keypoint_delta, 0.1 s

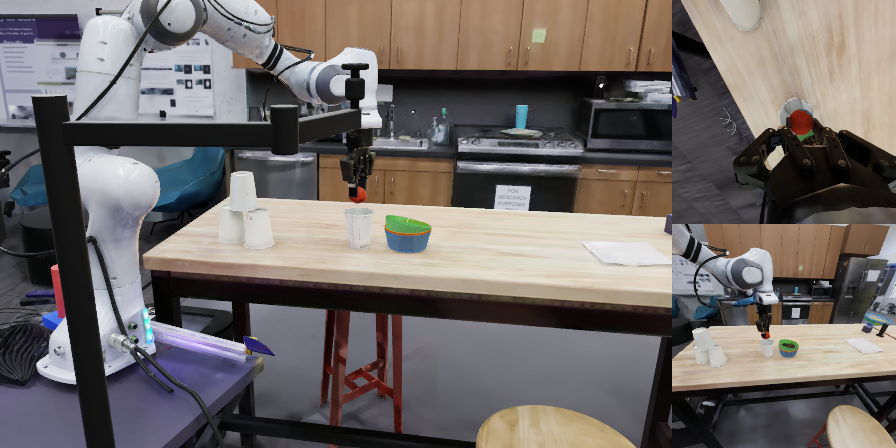R 55 335 1369, -1 100 1, 53 0 85, 42. Camera 481, 0 29 96, 100 0 0

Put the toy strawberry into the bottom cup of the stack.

R503500496514500518491499482
